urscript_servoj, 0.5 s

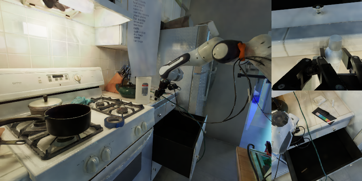R joints -31 46 2 -76 12 141 -33, 723 -381 23, 34 -1 -94, 8 100 2, 36. Camera 262 658 328, 54 -81 -21, -83 -56 5
servoj([-0.5465, 0.8110, 0.0397, -1.3307, 0.2114, 2.4537, -0.5720])
rq_move(152)

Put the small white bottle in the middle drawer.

servoj([-0.5470, 0.7999, 0.0407, -1.3472, 0.2125, 2.4613, -0.5739])
rq_move(254)
